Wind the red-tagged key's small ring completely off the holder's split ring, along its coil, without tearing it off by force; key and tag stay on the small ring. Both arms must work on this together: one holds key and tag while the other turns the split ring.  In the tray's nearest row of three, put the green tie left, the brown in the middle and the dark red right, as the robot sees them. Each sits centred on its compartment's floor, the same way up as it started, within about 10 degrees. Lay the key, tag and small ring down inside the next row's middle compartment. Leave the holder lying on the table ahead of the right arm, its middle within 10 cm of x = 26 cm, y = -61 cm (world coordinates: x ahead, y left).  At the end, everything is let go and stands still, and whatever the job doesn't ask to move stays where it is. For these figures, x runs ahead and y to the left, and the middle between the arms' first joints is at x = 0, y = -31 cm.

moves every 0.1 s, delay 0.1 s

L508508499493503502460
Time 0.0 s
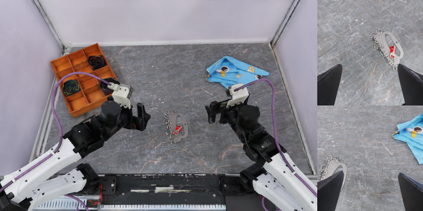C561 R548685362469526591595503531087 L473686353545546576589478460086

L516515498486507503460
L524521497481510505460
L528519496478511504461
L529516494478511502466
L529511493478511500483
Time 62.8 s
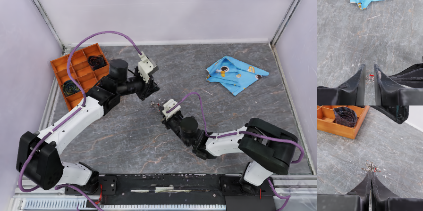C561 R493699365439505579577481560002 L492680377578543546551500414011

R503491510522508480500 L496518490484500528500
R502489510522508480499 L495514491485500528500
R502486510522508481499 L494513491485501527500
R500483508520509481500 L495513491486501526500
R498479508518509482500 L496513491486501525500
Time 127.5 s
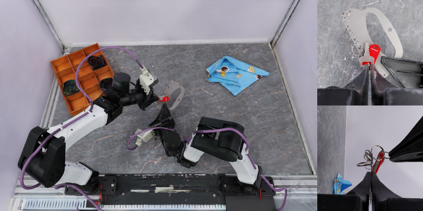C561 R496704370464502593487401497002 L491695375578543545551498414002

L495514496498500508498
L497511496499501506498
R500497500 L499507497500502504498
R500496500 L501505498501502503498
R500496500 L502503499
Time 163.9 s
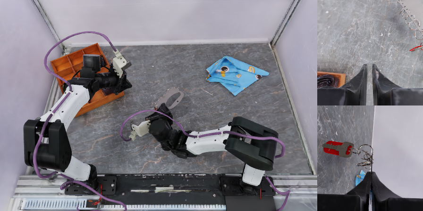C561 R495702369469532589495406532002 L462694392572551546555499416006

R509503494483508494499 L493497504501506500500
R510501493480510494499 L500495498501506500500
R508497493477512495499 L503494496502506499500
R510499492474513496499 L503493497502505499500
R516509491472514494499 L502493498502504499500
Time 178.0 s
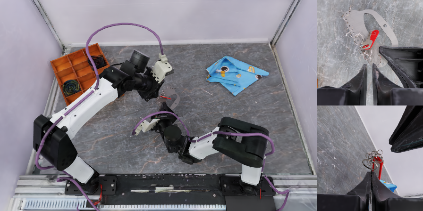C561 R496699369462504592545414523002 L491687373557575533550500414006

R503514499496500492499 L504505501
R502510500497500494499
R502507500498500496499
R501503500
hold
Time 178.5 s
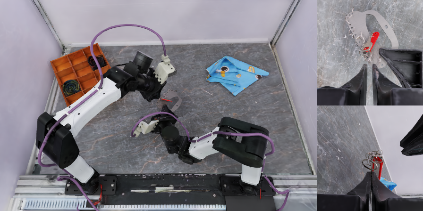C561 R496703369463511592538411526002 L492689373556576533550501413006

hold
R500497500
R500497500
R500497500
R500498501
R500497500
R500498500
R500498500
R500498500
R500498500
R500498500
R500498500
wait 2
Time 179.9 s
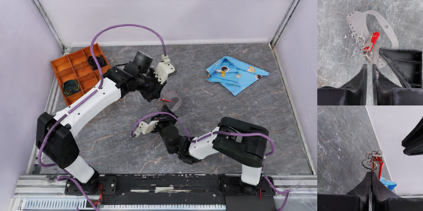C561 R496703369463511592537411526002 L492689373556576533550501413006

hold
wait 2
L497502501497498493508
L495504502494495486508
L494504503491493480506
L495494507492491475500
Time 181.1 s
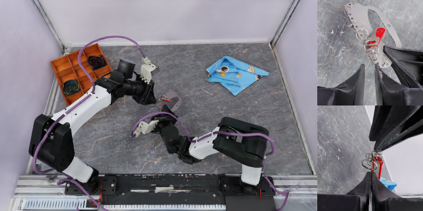C561 R496703369463511592538411526002 L487698373571564530560468426014

L501481508495493470500
L501480508496493470500
L500478509496493470500
L499477509497493471500
L498477510497492471500
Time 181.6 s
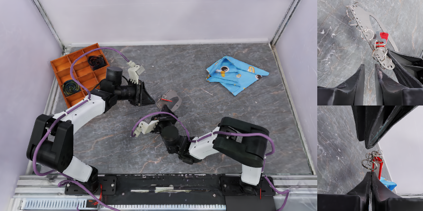C561 R496703369463511592538411526002 L486702374582546533556442441014

L498479510497492471500
L497481510496493471500
L497483511496493472500
L497484511495493473500
L500484510498494477500
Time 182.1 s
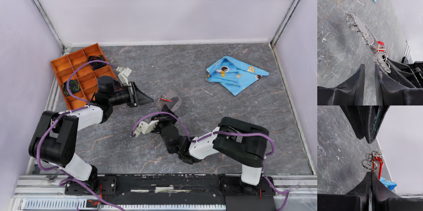C561 R496703369463511592538411526002 L484702376588525541543420457014

L502482509500495480500
L506483508503497486500
L507485507505498491500
L508487506506499495500
L509491505505499497500
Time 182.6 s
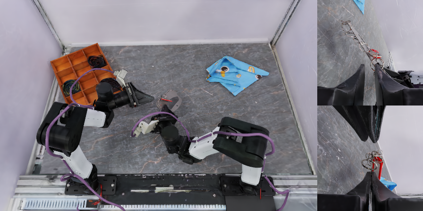C561 R496703369463511592538411526002 L486701378589511545530412464014

L510495505504499498500
L509496506504498499500
L509496507504498499500
L506494508505498499500
L504494508504498499500
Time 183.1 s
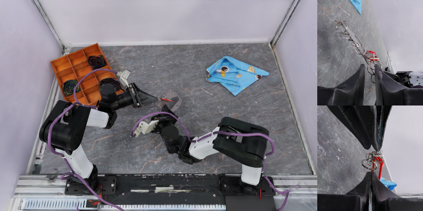C561 R496703369463511592538411526002 L489702377589510544528411463014

L501493508504498499500
L501492508504498499500
L501492507505499499500
L501492507505499499500
L501492506504499499500
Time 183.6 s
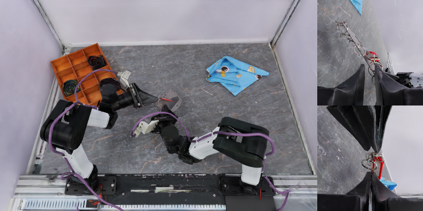C561 R496703369463511592538411526002 L490702377589510545528411463014

L501493506504499500500
L501494504
L501497502
hold
hold
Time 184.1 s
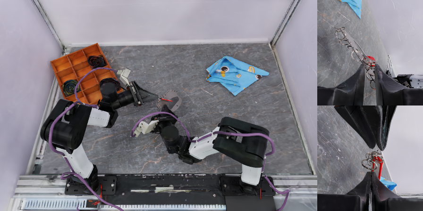C561 R496703369463511592538411526002 L490700379588508546528412461014

hold
hold
hold
hold
hold
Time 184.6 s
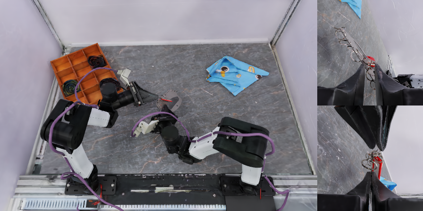C561 R496703369463511592538411526002 L490700379589508546528412461014

hold
hold
hold
hold
hold
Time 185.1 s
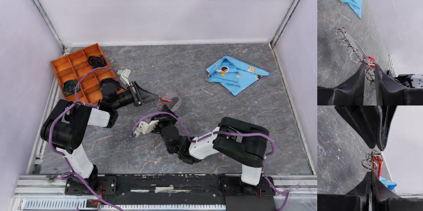C561 R496703369463511592538411526002 L490700379589508546529413460014

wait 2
L501500500495500497500
L502501501490500494500
L504502501486500492500
L505504502483501490500
L505506502486501492495
L504504502490500494495
L503501500494501496495
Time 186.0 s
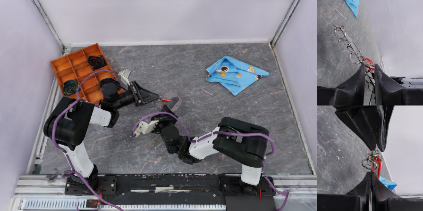C561 R496703369463511592538411526002 L491701380589508546523407471011

L503500500496501497500
L502502501497500498500
L501502501497500498500
L501503500
L500502500
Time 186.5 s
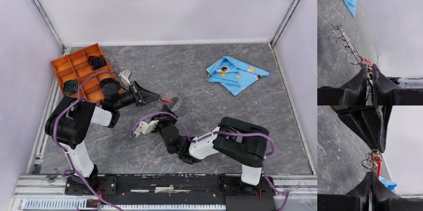C561 R496703369463511592538411526002 L492701379589507545520406474007

hold
hold
hold
hold
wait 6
L500501500500500500493
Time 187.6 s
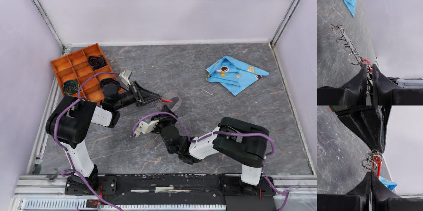C561 R496703369463511592538411526002 L492701380589506545519405475007

L500501500500500500493
hold
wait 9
L501500500498507502499
L502501501497514504499
L503501501496520506499
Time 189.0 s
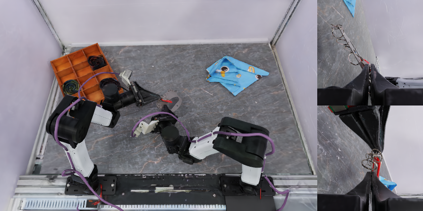C561 R497703369463511592538411526002 L493701379590506543519405474001

L501504501495523508499
R498500500 L499506500494523509499
R497500499 L498506499494523509499
R497500499 L497506498494523509499
R496500498 L496507497494522509499
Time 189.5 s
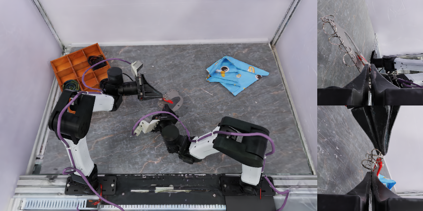C561 R498703369465511593538411525002 L496700380598514514518405473001

R496500498 L495507497493522509499
R495500498 L495507496493522509499
R495500498 L495507495493522509499
R494500497500497500499 L495506493494522509499
R492500496500496500499 L494504491497517507499
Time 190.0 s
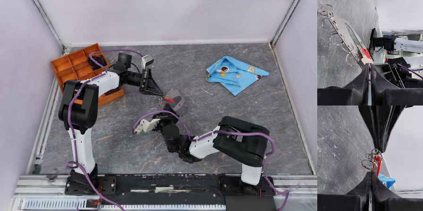C561 R499703370467511594539411524002 L496701382597522486518405475001

R491500495500496500499 L493502490499512505499
R491500494500496500499 L492502489501507503499
R490500494500496501499 L491502489501503502499
R493499496500497501499 L493500492
R495498498 L494499494
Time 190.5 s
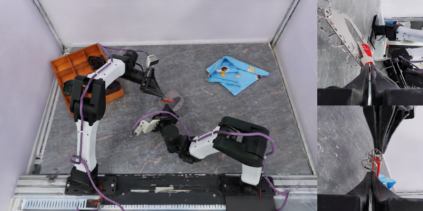C561 R498704369465512593537411525002 L496702381593526474519405474001

R496497499 L495499496
R497497500 L496498496
R498497500 L497498497
R499497501 L499498498
R501497501 L499498499
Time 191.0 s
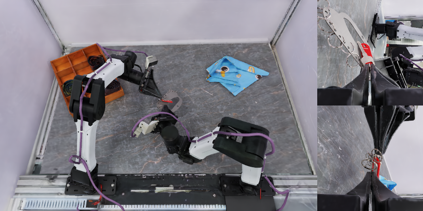C561 R497704369463512592537411527002 L495702380593526474520405474001

R501497502 L500498499
R501497502 L500498500
R501497501 L500498500
R501497501 L500498500
R501497501 L500498500
R501497502 L500498500
R501497501
R501497501
R501498501
R502499501
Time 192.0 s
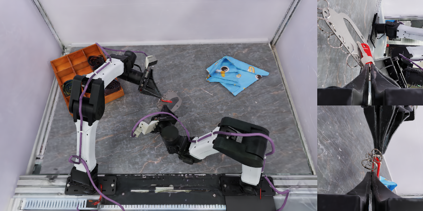C561 R496703369462511592538411527002 L495702380593526474520405474001

R501499501
R501499501
hold
hold
L500500500
L499499500
L499499501
L498499501
L498499501
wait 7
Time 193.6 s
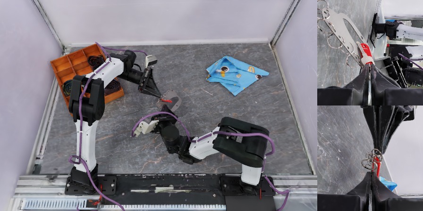C561 R496703369462510592539412526002 L494701380593527474520406473001

hold
hold
R501502500
R501502500
R501502500
R501502500
R501502500
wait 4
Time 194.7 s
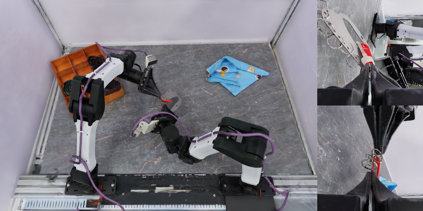C561 R496703369462511592539412526002 L494701380593527474520406473001

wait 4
L500499500
L499498500
L499498500500500500514
L499498500500500500508
L499498500500500500506
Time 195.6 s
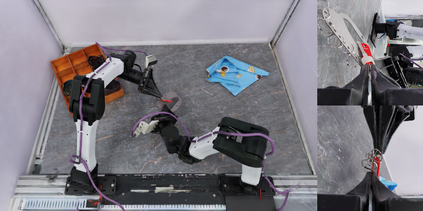C561 R496703369462511592538411526002 L494701380593527474520406473007

L499498500
L499498500
hold
hold
hold
